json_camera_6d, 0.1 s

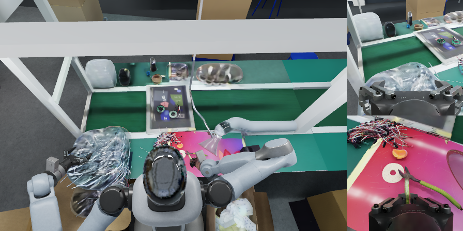R 119 292 1362, -23 5 97, 90 -37 24, 10. L -501 193 1150, 25 -36 90, 95 29 -15, 103. Camera 1352, 1 -50 -86
{"right": {"position": [0.119, 0.292, 1.362], "rotation": [-0.368, -0.929, -0.042, 0.900, -0.367, 0.235], "gripper": 0.010}, "left": {"position": [-0.501, 0.193, 1.150], "rotation": [0.202, -0.886, -0.418, 0.946, 0.288, -0.152], "gripper": 0.103}}

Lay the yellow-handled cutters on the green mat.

{"right": {"position": [0.074, 0.296, 1.350], "rotation": [-0.552, -0.827, -0.103, 0.762, -0.551, 0.340], "gripper": 0.000}, "left": {"position": [-0.501, 0.193, 1.150], "rotation": [0.202, -0.886, -0.418, 0.946, 0.288, -0.152], "gripper": 0.103}}
